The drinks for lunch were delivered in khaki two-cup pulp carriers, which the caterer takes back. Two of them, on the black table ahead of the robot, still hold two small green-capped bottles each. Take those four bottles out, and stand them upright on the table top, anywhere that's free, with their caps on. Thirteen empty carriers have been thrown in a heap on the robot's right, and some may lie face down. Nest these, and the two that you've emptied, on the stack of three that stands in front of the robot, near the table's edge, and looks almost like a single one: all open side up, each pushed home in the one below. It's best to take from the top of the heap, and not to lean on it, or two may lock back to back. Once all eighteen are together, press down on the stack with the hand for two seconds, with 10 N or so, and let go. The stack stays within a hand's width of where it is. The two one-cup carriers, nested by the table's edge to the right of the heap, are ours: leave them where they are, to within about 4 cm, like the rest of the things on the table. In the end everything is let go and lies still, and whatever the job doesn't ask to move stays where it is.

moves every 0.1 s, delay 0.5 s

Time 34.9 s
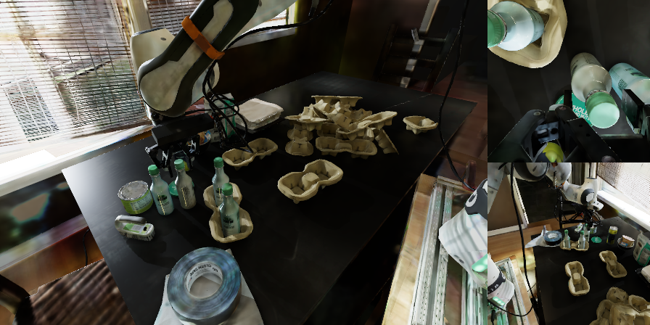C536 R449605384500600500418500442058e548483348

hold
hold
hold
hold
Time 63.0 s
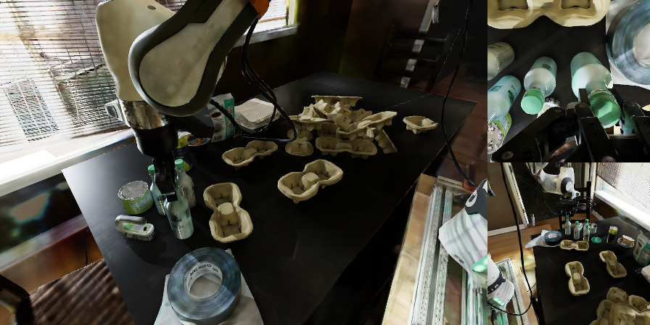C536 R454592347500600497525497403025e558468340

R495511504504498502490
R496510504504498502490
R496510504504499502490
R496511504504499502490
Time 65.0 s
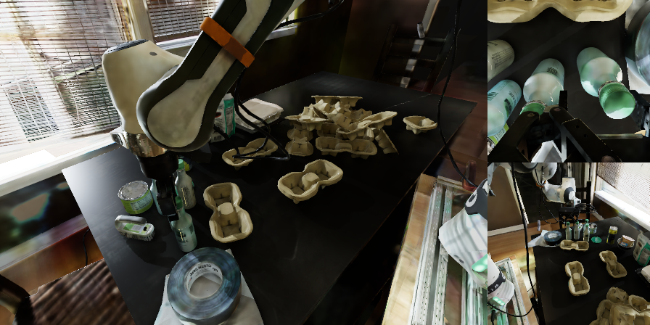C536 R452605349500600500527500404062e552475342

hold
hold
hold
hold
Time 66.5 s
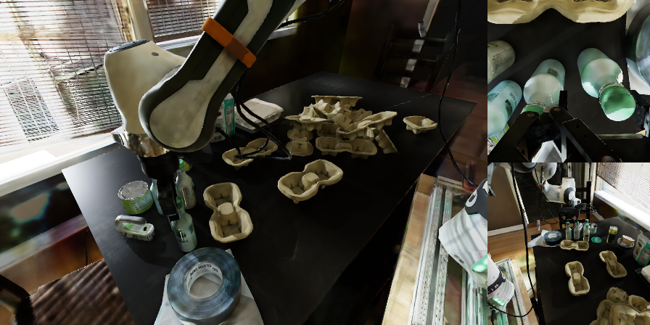C536 R451603349499600500527501404062e553473341

R530442536496517498500
R534449543496518498500
R534463541496517499500
R531473536496515499500
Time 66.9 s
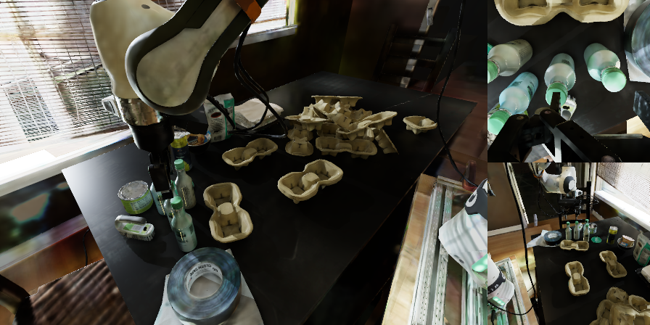C536 R452585354498600503520503402077e560467340

R529481530496514499500
R520487515496510498500
R519490515496510499500
R519490518496511499500
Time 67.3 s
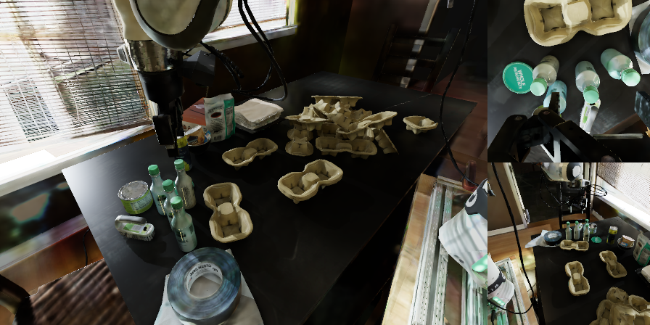C536 R458570367499600503505503400077e567461340

R522490525496512499500
R518491518496509499500
R519491520496509499500
R519492521496510500500
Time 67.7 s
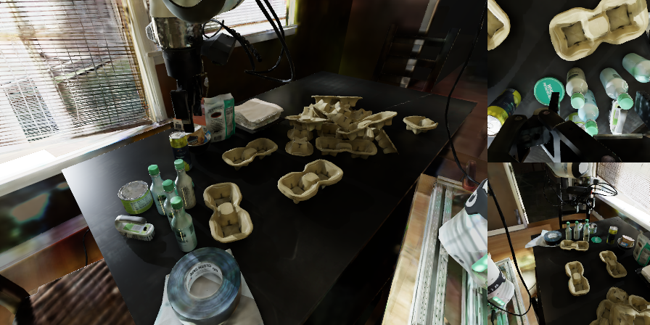C536 R465566380499600503491503400077e572458342

R521493525496511500500
R516493517496508500500
R516494519496509500500
R516495521496509500500
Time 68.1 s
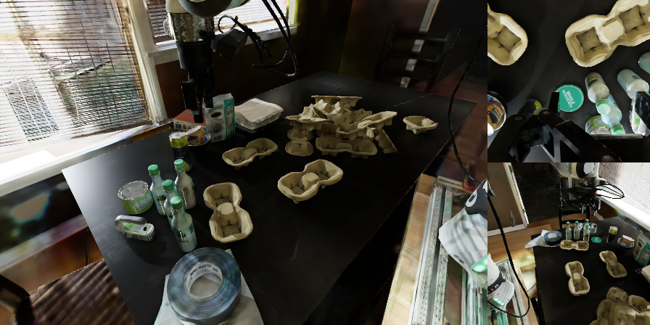C536 R471565390500600503481503402077e574457343

R518496526496511500500
R513496518496508500500
R512500520496509501500
R511505521495511501500
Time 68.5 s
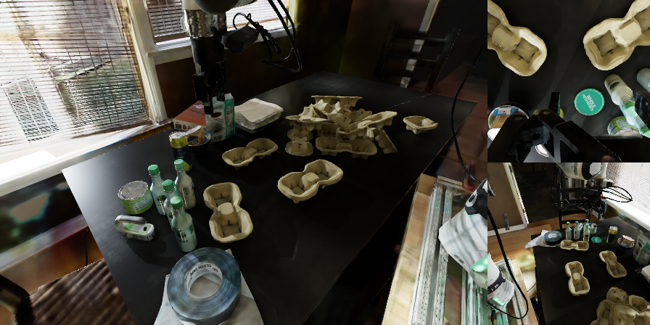C536 R477565401500600503470503405077e576457345

R513509526496512501500
R507509520496509501500
R505515521496510501500
R502521522497511502500
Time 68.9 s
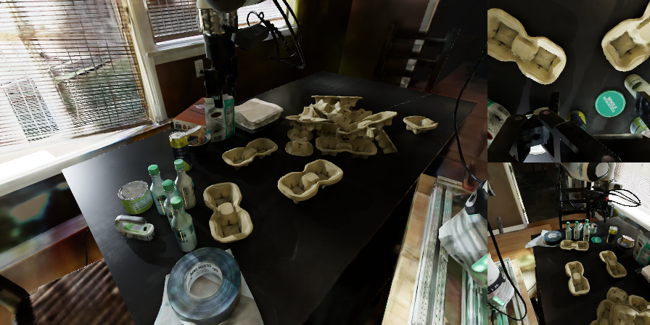C536 R483565411501600504461504408077e577457347

R502526526497513502500
R498521520497510503500
R497525520497510503500
R495528519497511503500
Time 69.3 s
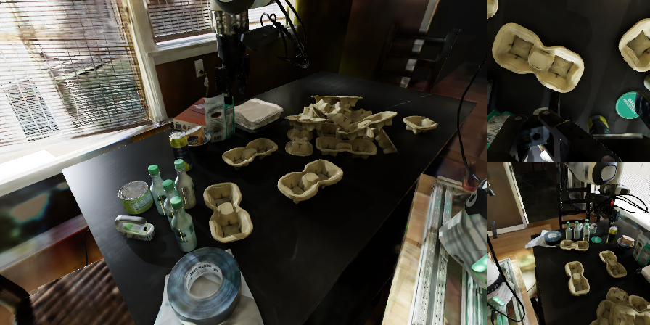C536 R489567418502600503452503412077e578458350

R496534521497512502500
R493527516497509502500
R492530516498509502500
R492533516498510503500
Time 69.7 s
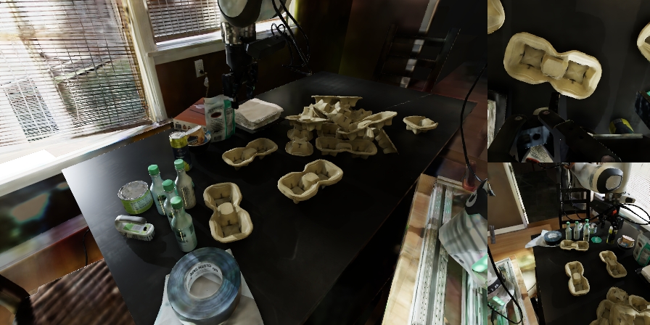C536 R494575426502600502442503419077e576461354

R493538518498511503500
R492530514498509502500
R492530515498508502500
R490528514498508502500
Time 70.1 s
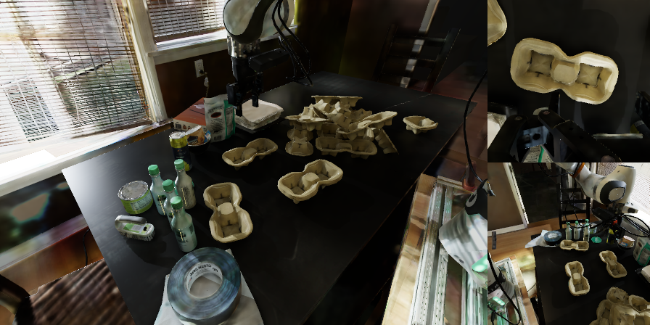C536 R497584432502600501434503425077e573464358

R490526514498508503500
R490525513498507503500
R490521511498506503500
R489514508498505502500
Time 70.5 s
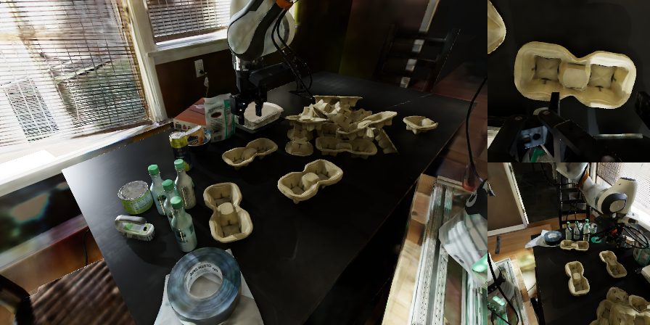C536 R499593435502600502428503431077e571468361

R488511507498504502500
R487509507498504502500
R488509507498503503500
R489510507498503503500
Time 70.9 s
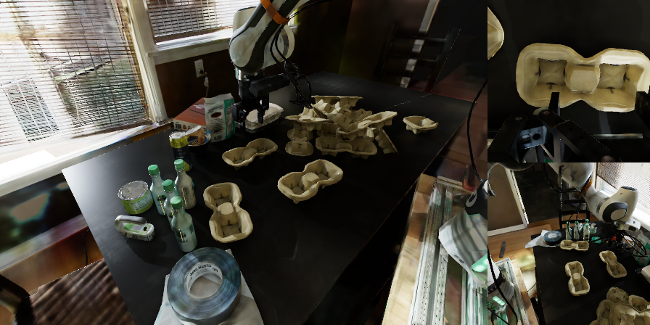C536 R501601438502600501423502436077e568472364

R489511506498503502500
R489511506498503502500
R488509505498503502500
R488506505499502502500
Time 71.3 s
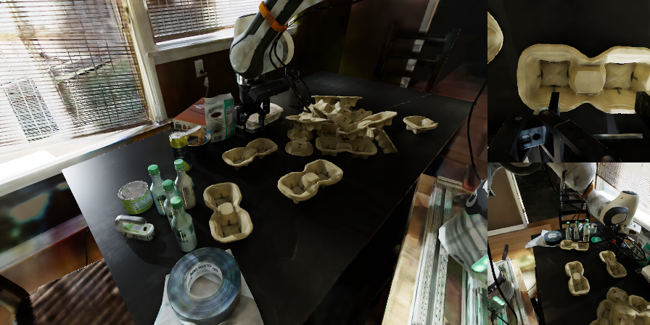C536 R501605440502600501421502439077e567474366

R488504504499502502500
R488502503499501502500
R488501502498501502500
R488501502
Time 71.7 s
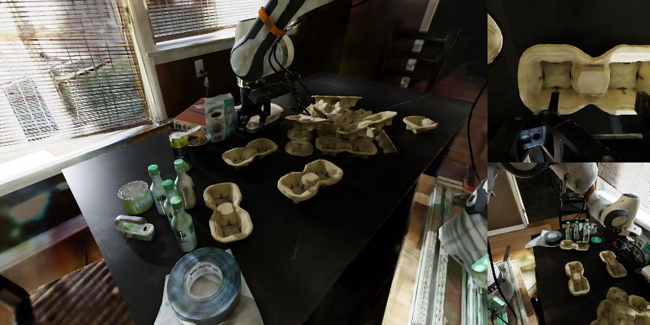C536 R502607441502600501419502441077e567476367

R489501501
R492502500
R496502498
R499500497
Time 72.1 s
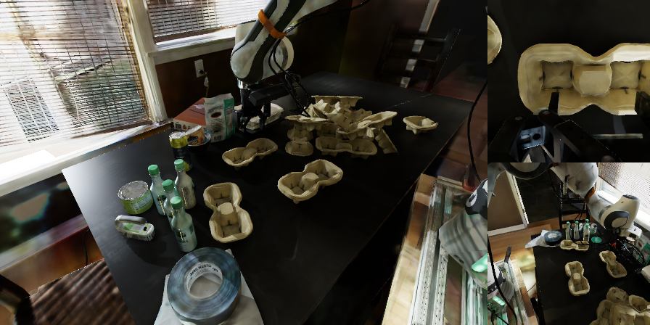C536 R501608442502600501419502442077e566477368

R501499497
R501498498
R501498499
R502498499
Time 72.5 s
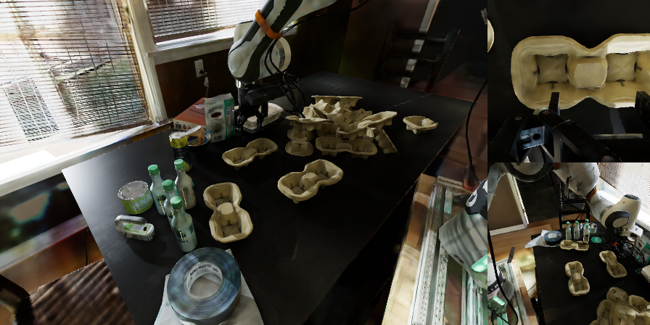C536 R498609443500600500418500443077e565478368

R502499499
R502499499
R501499499
R501499499
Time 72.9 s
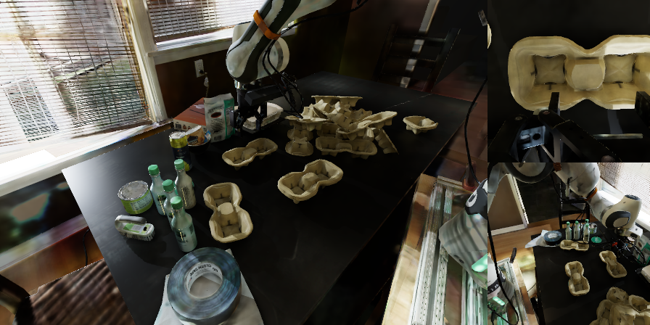C536 R498609442500600499418500442077e565479369

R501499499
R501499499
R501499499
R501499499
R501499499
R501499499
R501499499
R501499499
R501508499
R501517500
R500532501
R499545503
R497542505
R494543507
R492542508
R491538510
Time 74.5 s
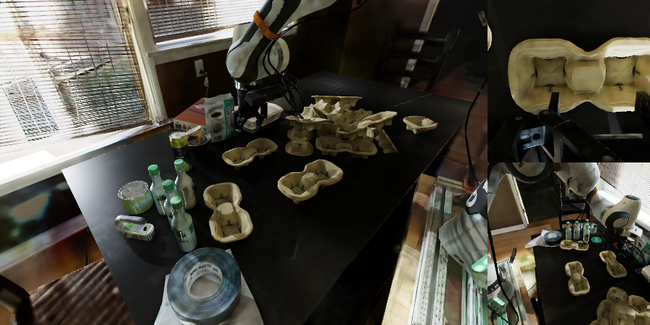C536 R499610441501600498418500442077e564480369

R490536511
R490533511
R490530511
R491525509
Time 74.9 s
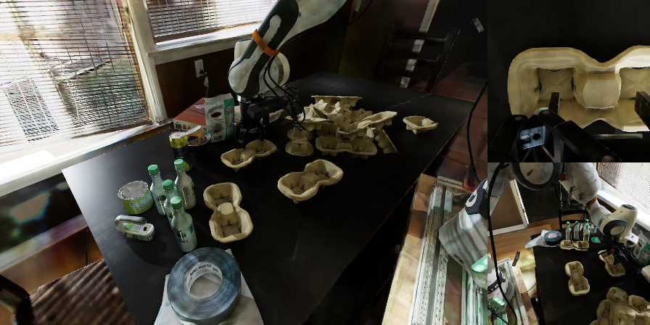C536 R501621440503600498418501442077e562484371

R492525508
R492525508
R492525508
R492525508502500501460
